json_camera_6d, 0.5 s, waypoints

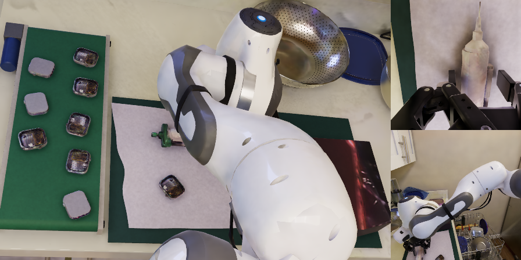R 3 17 1008, -27 52 81, 8 85 -52, 55. Camera 859, 25 -51 -82
{"arm": {"position": [0.003, 0.017, 1.008], "rotation": [0.959, 0.077, 0.274, 0.082, 0.848, -0.524], "gripper": 0.055}}

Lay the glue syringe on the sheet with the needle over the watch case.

{"arm": {"position": [0.002, 0.014, 1.012], "rotation": [0.965, 0.081, 0.249, 0.061, 0.855, -0.515], "gripper": 0.000}}
